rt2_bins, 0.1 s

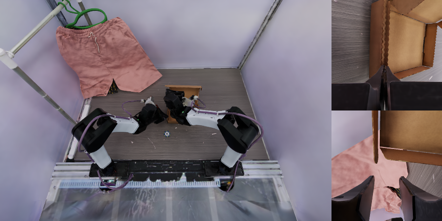R 398 -19 158, 93 -1 -36, -36 -5 -93, 35. L 307 -1 47, 65 -52 -55, 2 -71 70, 0. Camera -116 -7 855, 49 1 -87, -1 -100 -1

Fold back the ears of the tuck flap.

0 127 130 127 129 128 127 153 128 128 128 128 128 128 255
